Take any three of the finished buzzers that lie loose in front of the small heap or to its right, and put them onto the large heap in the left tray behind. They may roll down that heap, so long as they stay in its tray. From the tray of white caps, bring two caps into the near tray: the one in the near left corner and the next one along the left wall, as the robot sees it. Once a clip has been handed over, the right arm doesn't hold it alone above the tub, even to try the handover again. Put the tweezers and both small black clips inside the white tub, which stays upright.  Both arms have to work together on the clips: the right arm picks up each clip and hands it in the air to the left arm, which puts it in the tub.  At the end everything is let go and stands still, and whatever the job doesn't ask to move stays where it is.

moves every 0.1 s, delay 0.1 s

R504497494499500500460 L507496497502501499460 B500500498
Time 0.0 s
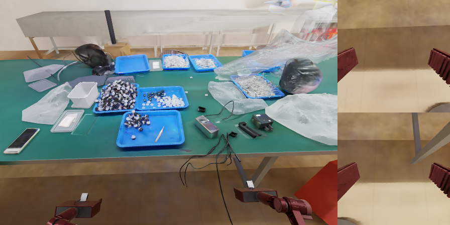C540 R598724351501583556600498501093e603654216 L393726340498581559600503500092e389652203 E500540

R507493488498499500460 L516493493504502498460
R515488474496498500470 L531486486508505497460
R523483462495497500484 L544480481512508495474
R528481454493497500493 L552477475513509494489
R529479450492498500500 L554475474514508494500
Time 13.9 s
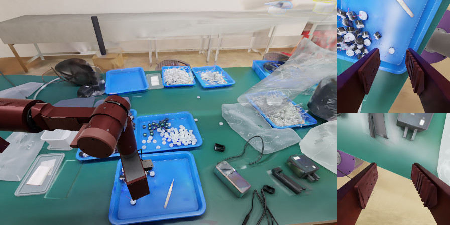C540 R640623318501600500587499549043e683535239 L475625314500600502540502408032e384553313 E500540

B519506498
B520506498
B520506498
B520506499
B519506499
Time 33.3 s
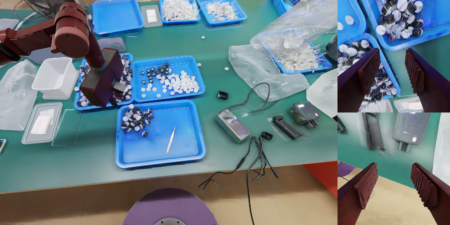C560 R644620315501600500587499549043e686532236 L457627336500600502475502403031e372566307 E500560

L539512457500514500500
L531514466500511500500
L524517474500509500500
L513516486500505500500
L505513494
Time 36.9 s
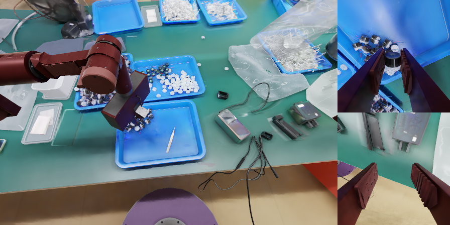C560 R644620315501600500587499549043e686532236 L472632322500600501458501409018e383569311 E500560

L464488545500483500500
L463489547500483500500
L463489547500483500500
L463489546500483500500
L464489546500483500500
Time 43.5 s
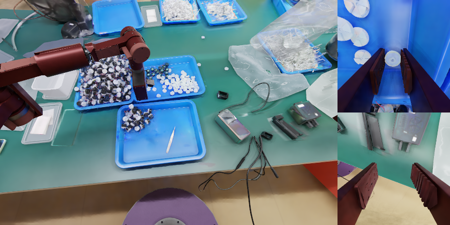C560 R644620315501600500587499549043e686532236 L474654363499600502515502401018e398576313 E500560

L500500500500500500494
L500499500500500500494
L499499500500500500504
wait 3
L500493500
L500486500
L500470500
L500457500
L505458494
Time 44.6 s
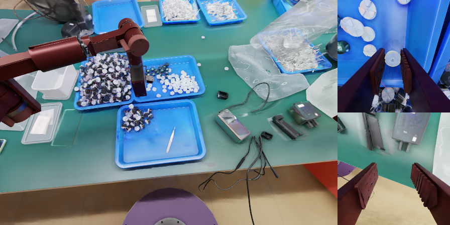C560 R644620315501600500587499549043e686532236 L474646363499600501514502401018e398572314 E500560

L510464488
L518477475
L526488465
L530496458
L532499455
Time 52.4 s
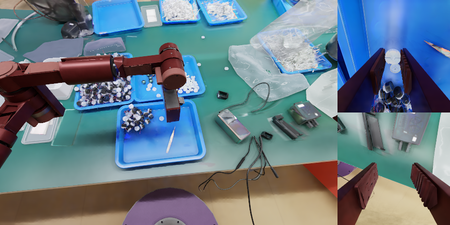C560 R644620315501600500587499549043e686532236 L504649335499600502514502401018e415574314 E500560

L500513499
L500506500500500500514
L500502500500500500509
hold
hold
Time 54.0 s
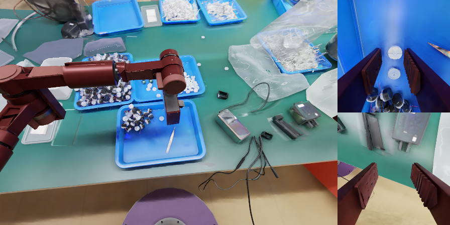C560 R644620315501600500587499549043e686532236 L504650334499600502517502401027e415576313 E500560

L501472481500477500500
L502481475500469500500
L502489472500467500500
L502494471500466500500
L502497471500466500500
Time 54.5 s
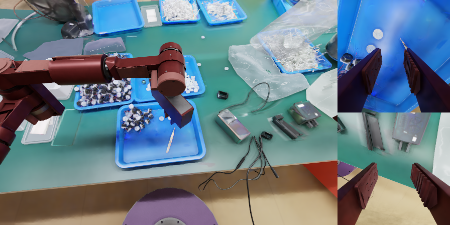C560 R644620315501600500587499549043e686532236 L504639323499600501564501424027e415572314 E500560

L502497471500467500500
L501497476500473500500
L501498480500479500500
L501499487500486500500e501496500
L501499492500491500500e500495501
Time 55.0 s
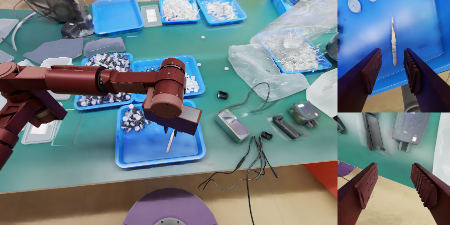C560 R644620315501600500587499549043e686532236 L505638310499600500594501465027e415574314 E500560

L500499498501496500500
hold
hold
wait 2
L500506501
L500513503500501500500
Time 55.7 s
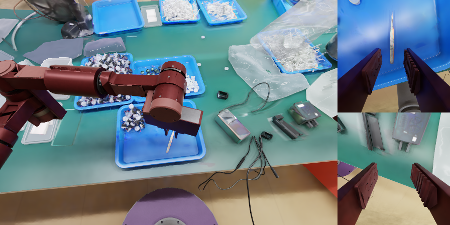C560 R644620315501600500587499549043e686532236 L505638308499600500596501471027e415574314 E500560

L499522504
L499528504500502500500
L499529502
L500527500
L500520500
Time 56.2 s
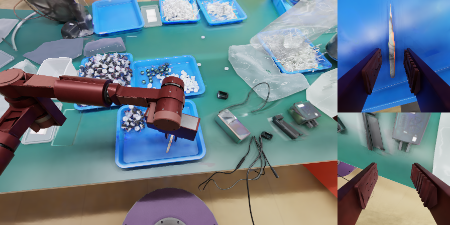C560 R644620315501600500587499549043e686532236 L505650309499600500595501468027e415579313 E500560

L499513499
L499506500500500500473
L500502500500500500473
L501499500500500500493
L500498500500500500493
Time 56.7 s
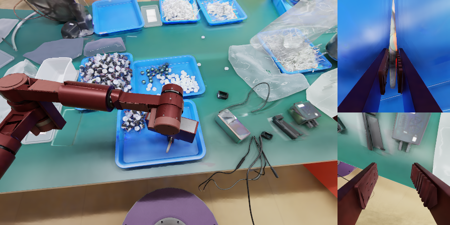C560 R644620315501600500587499549043e686531236 L505655310499600500595501468009e414581312 E500560

L500499500500500500493
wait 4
R493501505500498501500 L500492500
R485502509500496501500 L499484500
R471504516500491500500 L500466501
R460505523500487500500 L500452501
R452506527500485500500 L499447502
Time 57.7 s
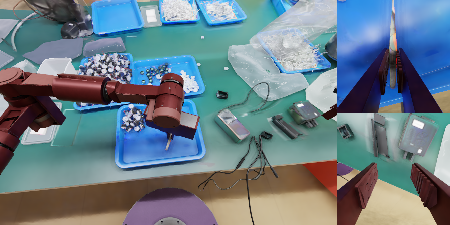C560 R635621320500600500582500557043e682528245 L504645310499600500595501468008e414577313 E500560

R448507530500484500500 L496448503
R445507531500483500500 L485459509500499500493
R445507530499483500500 L476471515500498500493
R445508530499484500500 L461484523500496500493
R445508531500484500500 L451492528501496500493
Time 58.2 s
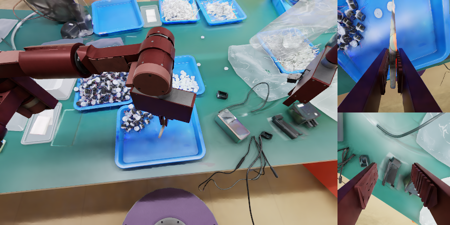C560 R608624336500600500562500578043e667523272 L497624315499600500596501471008e408567315 E500560

R445507530500483500500 L446495531501496500493
R445507530500483500500 L446496532500496500493
R447508529500484500500 L445496532500495500493
R450509527500486500500 L445496531500495500493
R463516520500490500500 L445496531500495500493
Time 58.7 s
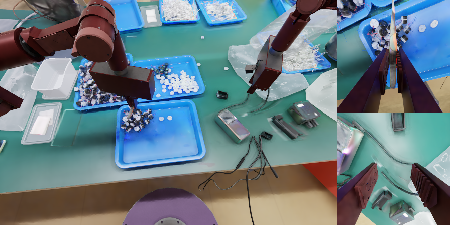C560 R580628353500600500536500593043e646526294 L469621331499600500597501477008e384567311 E500560

R474522513500492500500 L445496531500495500493e459495485
R487519506500496500500 L445495531500496500493e462494484
R496514502 L445495532500496500493
R500507500 L445496531500495500493
L445495531500495500493
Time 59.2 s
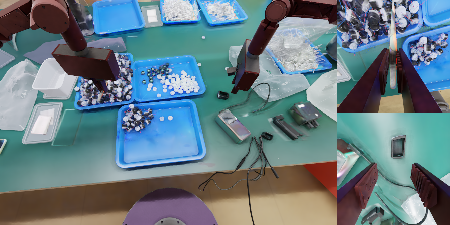C560 R570636357499600500527500596043e637532301 L440619347499600500599501483008e365566304 E500560

L445495531500495500493
L445496531500495500493
L446496531500495500493
L446495531501495500493
L446495531501496500493
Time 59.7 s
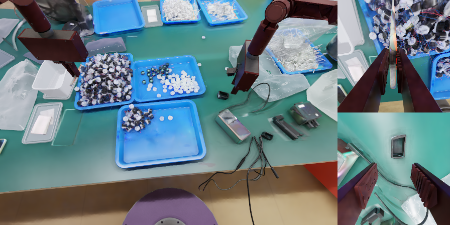C560 R570636357499600500527500596043e637532301 L412617363499600500600501491008e355564298 E500560

L445495531500496500493
L448496529500496500493
L451496528500496500493
L463496522500496500493
L474497515500497500493
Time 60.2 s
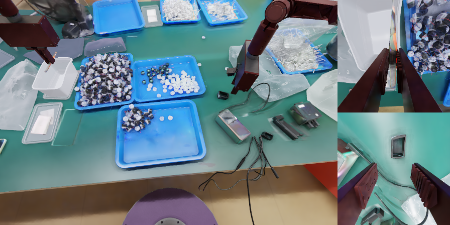C560 R570636357499600500527500596043e637532301 L384615379499600500600501499008e353561297 E500560

L480497512
L480498511500498500493
L489498507
L498499502
hold
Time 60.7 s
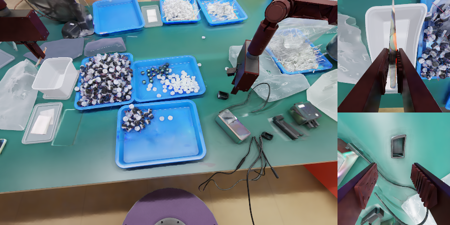C560 R570636357499600500527500596043e636532302 L375614384499600499600501502008e355559298 E500560

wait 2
R494504504 L500508498
R488509507 L500516497
R485518507 L499532494
R485525508 L499546492
R491529504 L498552493
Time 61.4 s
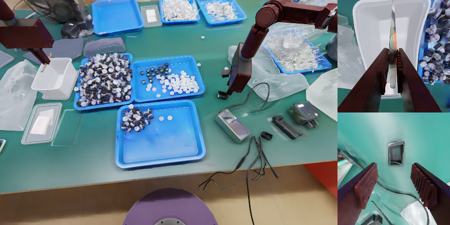C560 R566642360500600500527500596043e633535304 L376624383499600500600501501008e353563297 E500560

R497531500 L499553497
R500523500 L499547498
R500515500 L500541498
R499507500500500500480 L500527499
R500502500500500500480 L500517499
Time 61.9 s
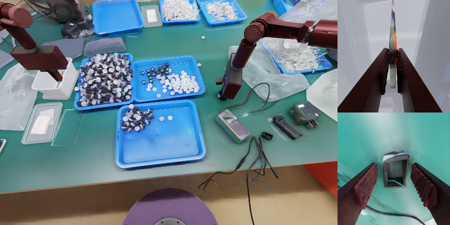C560 R564653361499600500527500596037e629542307 L376648381499600500600501501008e351573294 E500560

R500499500500500500492 L500507500500500500514
R500499500500500499493 L500502500500500500513
R500500500500500499493 L500500500500500500505
R500500500500500500493
hold
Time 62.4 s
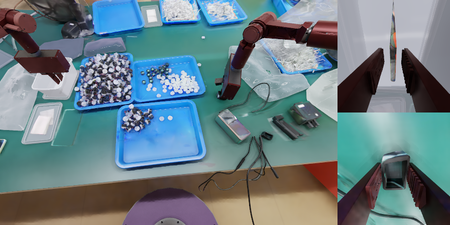C560 R564653361500600500527500596030e629542307 L376650381499600500600501501022e352574294 E500560

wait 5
R500491501 L500492500
R500483501 L500484500
R498464500500501501490 L500466501
R497449499499502501490 L500452501
R485448495497509505504 L500443501
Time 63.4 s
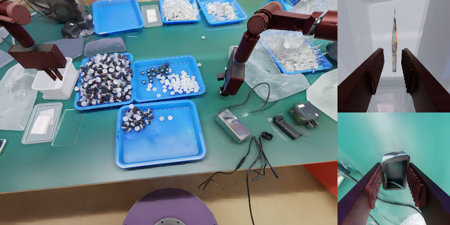C560 R564643361499600499528501596030e630538306 L375641381498600499600502501022e351571294 E500560

R475455489494515508500 L500441501
R463468483490521512490 L509450498502502498540
R453479479488526515490 L517461495503505497540
R450489477487528516490 L531476489505511496530
R449493477487529516490 L543487484507515494511
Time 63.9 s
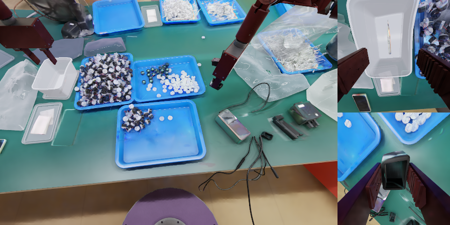C560 R546625353477597488559524577030e632534304 L381617380501600502600499495065e350562294 E500560

R449494476487529516490 L551494480508517493500
R449494476487528517490 L555497479508519492500
R450494478488528516490 L557498478508519492500
R453494478488527515490 L557499478509519492500
R461495482490522513490 L557499478509520492500
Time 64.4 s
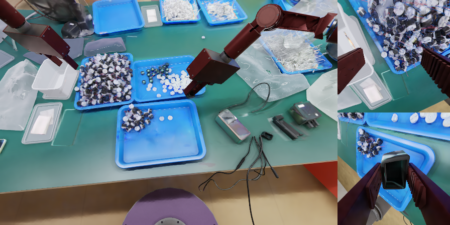C560 R518622342442581489576558529030e638541303 L410614370518597514592489461072e345567289 E500560

R469496485492517511490 L557498477508519492500
R480498490495512507490 L557498477508519492500
R487499493497507504490 L557498478508520492500
R494499498499503502490 L558499478508520492500
L559499477508519492500e508508505
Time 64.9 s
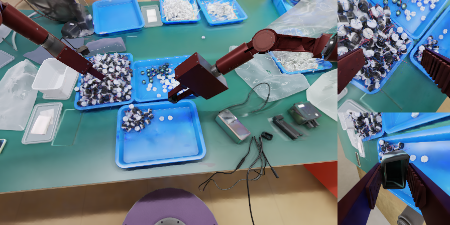C560 R506620336429570497570571503030e640544302 L440613358538591519569486429072e345574288 E500560

L559498477508519492500e510508506
L558498477509520492500
L558498477509520492500
L558498477508519492500
L556498478507518492500
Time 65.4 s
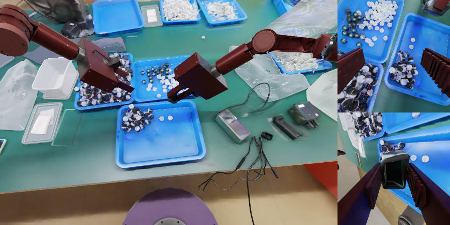C560 R505620336429570497570571503030e640544302 L471612346557581515536491407072e352580293 E500560

R500499500500500500504 L553498479507517492500
R500500500500500500490 L541498483506514494500
R500500500500500500493 L530499487504510496500
R500499500500500500494 L523499491503507497500
R500499500500500500493 L520499492503507497500
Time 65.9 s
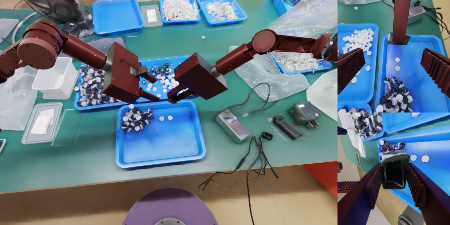C560 R505620336429570497570571503030e640544302 L494610337569572507511499401072e362585298 E500560

L511499496501504499500
L503500499
hold
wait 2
L506506500
L513513500
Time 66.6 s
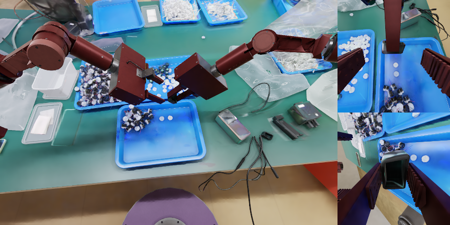C560 R505620336429570497570571503030e640544302 L498611335570571505506501400072e365586299 E500560

L520520500
L525524500
L520519500
L513513500
L506506500500500500460
